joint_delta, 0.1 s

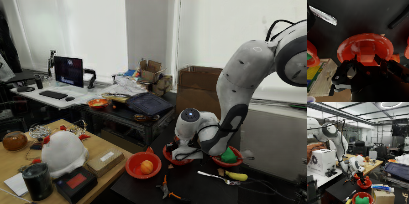R joints 19 69 -19 -91 -37 174 89, 690 29 39, 34 -27 -90, 63 78 0, 70. Camera 273 594 611, 68 -63 -37, -67 -74 1

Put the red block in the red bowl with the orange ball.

R477499524509503488479501
